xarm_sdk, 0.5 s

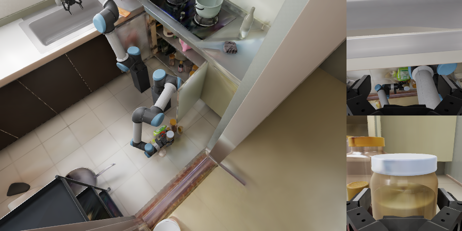R -203 -562 -281, 100 -1 0, -1 -100 0, 85. L -247 527 496, 5 -46 -89, 100 -4 8, 85. Camera -623 -1073 1486, 30 33 -89, 75 -66 0
right.set_servo_cartesian([-202.9, -562.2, -281.3, 42.0, -89.9, 137.5])
right.set_gripper_position(847)
left.set_servo_cartesian([-246.7, 527.0, 495.9, 175.2, 26.9, 85.7])
left.set_gripper_position(850)

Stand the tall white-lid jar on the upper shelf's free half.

right.set_servo_cartesian([-196.0, -563.2, -279.5, 66.1, -89.9, 113.8])
right.set_gripper_position(446)
left.set_servo_cartesian([-246.6, 526.9, 496.2, 175.2, 26.8, 85.7])
